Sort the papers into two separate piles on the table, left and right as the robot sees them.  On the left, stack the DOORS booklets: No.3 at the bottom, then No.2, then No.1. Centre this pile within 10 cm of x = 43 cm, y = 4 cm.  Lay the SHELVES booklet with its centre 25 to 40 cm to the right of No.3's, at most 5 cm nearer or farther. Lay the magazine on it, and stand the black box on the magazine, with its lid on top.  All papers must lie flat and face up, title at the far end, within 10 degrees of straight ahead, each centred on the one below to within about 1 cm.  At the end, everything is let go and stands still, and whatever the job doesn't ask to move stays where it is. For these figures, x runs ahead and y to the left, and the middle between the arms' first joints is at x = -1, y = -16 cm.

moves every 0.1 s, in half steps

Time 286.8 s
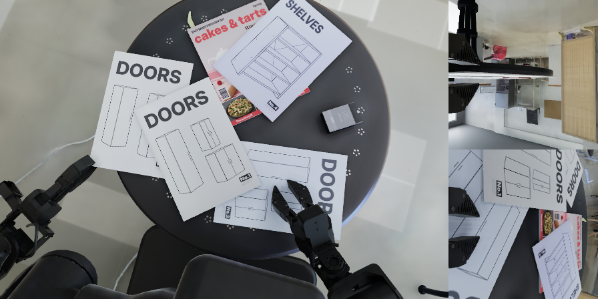C578 R533763279468566568591500542028e584702157 L419765296572503570502400502027e386697203

R512510476
R511510478
R511510478
R511510478
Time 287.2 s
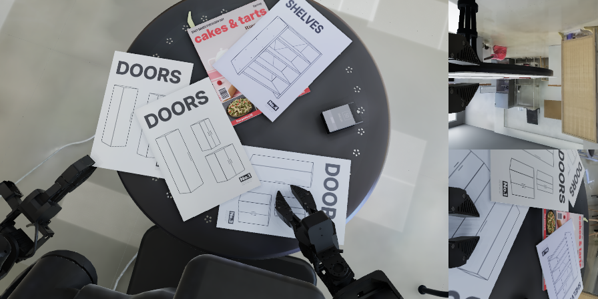C578 R534763276468566568591500542028e585699154 L419765296572503570502400502027e386697203

R511510481
R506510486
R503510489e494498492
R503510492
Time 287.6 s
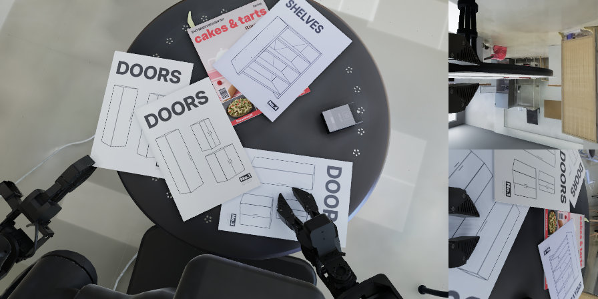C578 R535763275468566568591500542028e585698153 L419765296572503570502400502027e386697202

R501510493
R501510493
R501510493
R501510493
R501510493
R501508493
R501508493
R501510493
R501510493
R501508493
R501490493 L480490479501500502500
R501472493 L461478459502502504500
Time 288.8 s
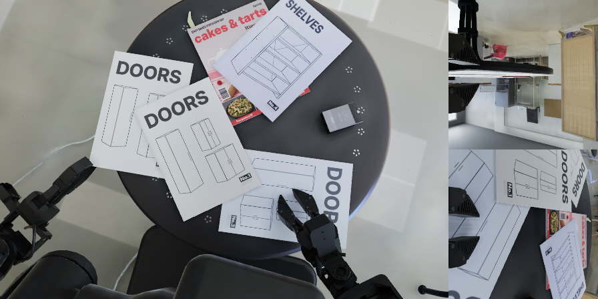C578 R536763273469568567591500542028e585698152 L417763293572503570503400501027e385695201

R501460497 L454480454501504506500
R508464498510498493500 L479460481504508512500
R514478488516498483500 L505438504506510517500
R511490478515496481500 L514428513511512517500
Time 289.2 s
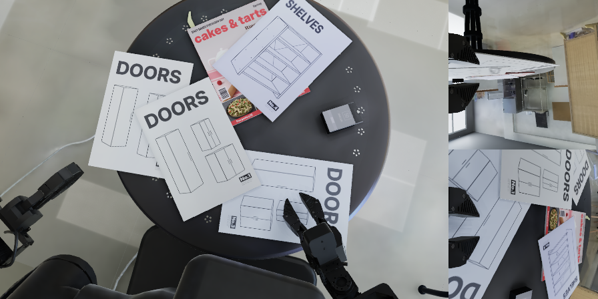C578 R539759271475567570590489543028e588693149 L414754290575507566511401497027e380687197

R509490473514494479500 L530450523513514520500
R515490472517496476500 L546470537513516525500
R506492477514496484500 L541476533511514517500
R505496475512494485500 L543482532511514517500
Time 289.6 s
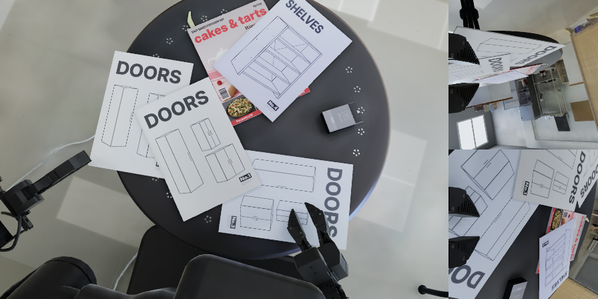C578 R543758266483563576585470543028e592686146 L421749296580514559525404488027e378683198

R515492477514496479500 L551490539512514523500
R511494477511496483500 L548482541514512518500
R508492476513496482500 L548482541513514516500
R514490475516496478500 L553488542511516521500
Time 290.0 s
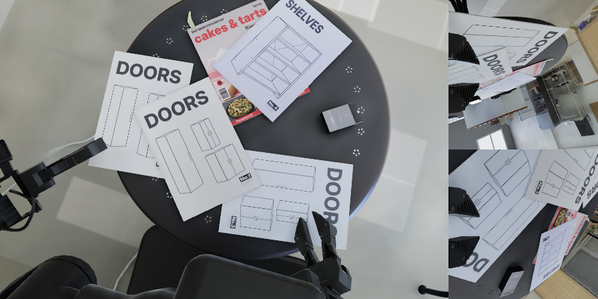C578 R547758260492557582578452541028e595681145 L431748304582522553538410478027e377684202

R508494476511496483500 L549486538511514517500
R509494478511496483500 L549488535511514517500
R513490478514496479500 L554494540511514521500
R510494479513496482500 L551486539512514519500e498512535
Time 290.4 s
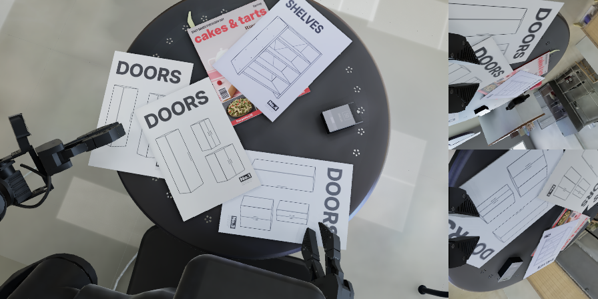C578 R551757255498550586568437538028e597677144 L441746312583530546548419467027e375685210

R510494479514496484500 L550492537511514517500
R513494478515496481500 L556496543512514519500
R511496477511496483500 L557496541511514517500
R510494479511496483500 L556500539511514517500
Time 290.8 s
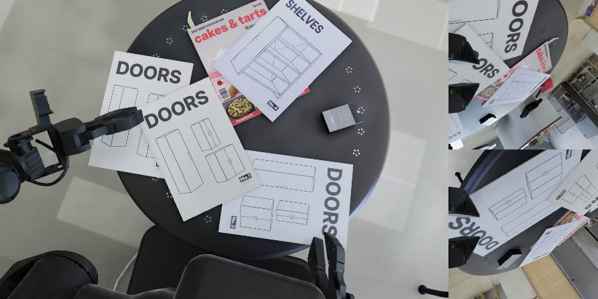C578 R555757250503542591556424533028e597675143 L451746320583538541555429456027e375688220

R512492480512496480500 L557506541512514519500
R513496478512496480500 L559504542512514519500
R513496478513496482500 L559508542509514518500
R514496479513498482500 L558510542509514518500
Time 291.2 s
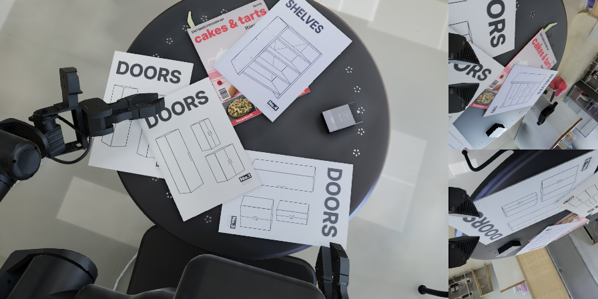C578 R558756245506533594543414527028e597675142 L463749329580547537559440446027e376690233

R512494480513498482500 L556512543512512519500
R507496487508498489500 L537506528508508512500
R508498489508498489500 L540508529505508511500
R512492485512498485500 L547518539506510517500
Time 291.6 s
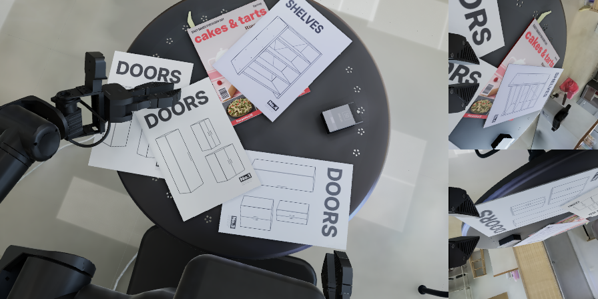C578 R561756241507525596531408522028e596675142 L471752336577554534561450439027e381693243

R515496481513498482500 L557512545511512517500
R508496489508498489500 L539506532507508510500
R507500492508498489500 L540508529505508511500
R511498490514498484500 L546516537509510518500
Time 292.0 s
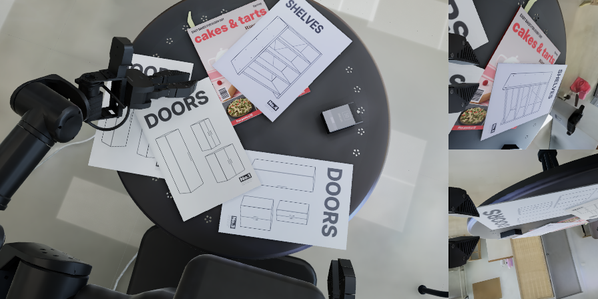C578 R564756237508517598520403516028e594676141 L480755343573560532562461432027e388697253

R513504486513498482500 L559512544511512517500
R508502494508500489500 L541506531505508511500
R507526501511498486500 L517516511
R505546506518496477500 L499534503
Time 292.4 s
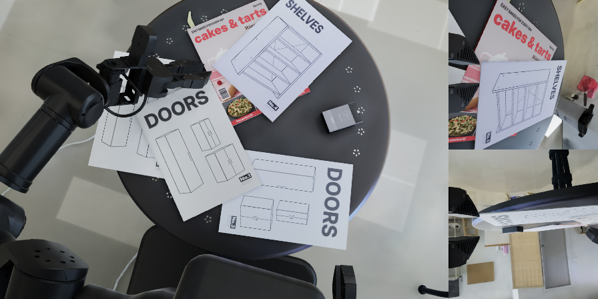C578 R566760234508509599506401508028e591681141 L487758348571563531561468427027e394699260

R507542535512498485500 L498536496
R503524563506500495500 L498526496
R502502578 L503514489
R502496580 L508508480
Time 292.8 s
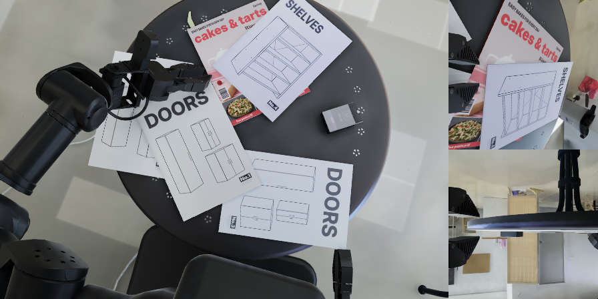C578 R567766245507506600500400506028e587690145 L487762347571563531561468428027e395701258

R500490552 L507506461
R496488522 L500506448
R495494507 L494508436
R495494507 L493508429
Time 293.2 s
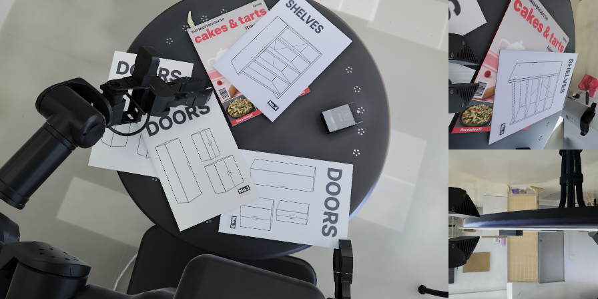C578 R568765249508505600500400505028e587692147 L488762338571563532561468428027e391700253

R496494506 L495508451
R496494506 L495508455
R496494506 L494506454
R498496505 L495508451
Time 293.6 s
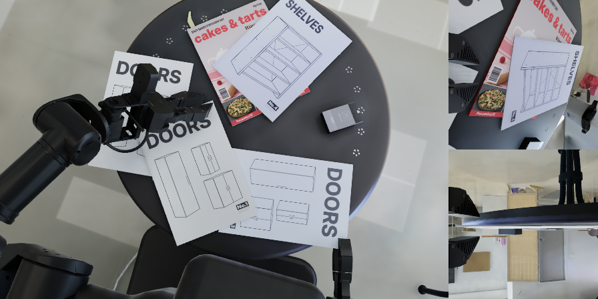C578 R567765249507504600501400504028e587692147 L487762329571563531561467427027e387699247

L496508466
L497506472
L495506473
L496506475
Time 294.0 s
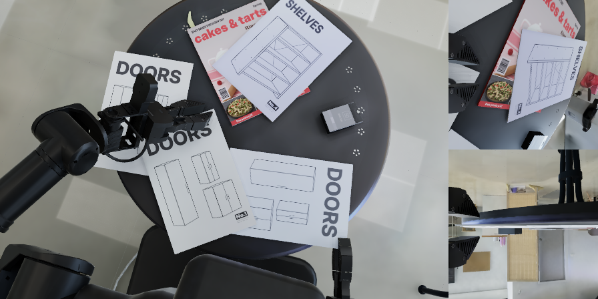C578 R567765250507504600501400504028e587692147 L487762324571563531561467427027e385698244

L495506478
L496506479
L496506479
L496504479
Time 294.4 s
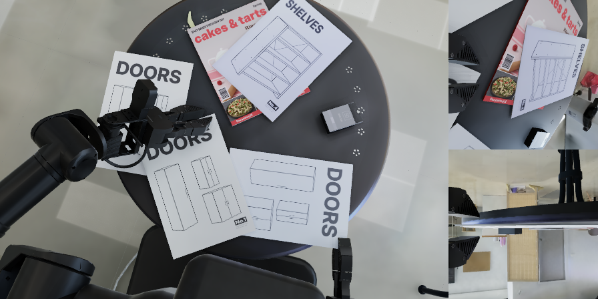C578 R567765250507504600501400504028e587692147 L487762321571563531561467427027e384697242

L496504484
L495506491
L495504496
L497504495
L497506495e503506492
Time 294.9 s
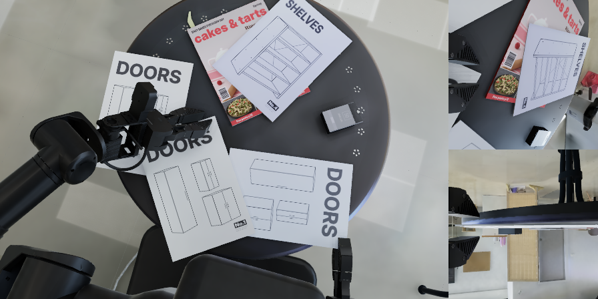C578 R567765250507504600501400504028e587692147 L487762320571563531560467427027e383697241

L496506497
L496504497
L498504496
L498504496
L499504498
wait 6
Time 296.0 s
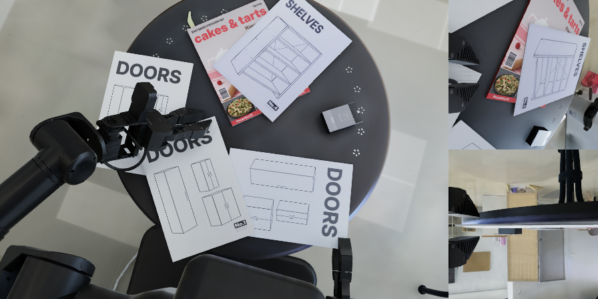C578 R567765250507504600501400504028e587692147 L487762320571563531561467428027e383697241

L498456505
L500410513
L499396503504494491500
L495412482503488483500
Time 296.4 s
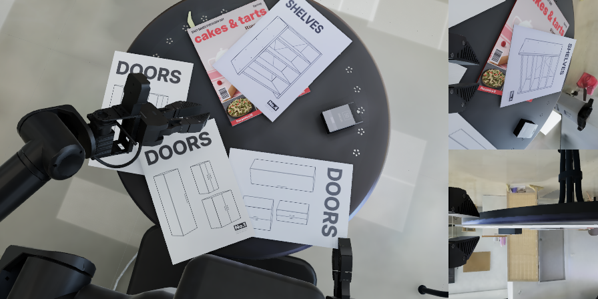C578 R567765250507504600501400504028e587692147 L486748319572561532562464430027e379693239

L490464445494484479500
L486490438494480476500
L487504444494484480500
L488502446494486480500
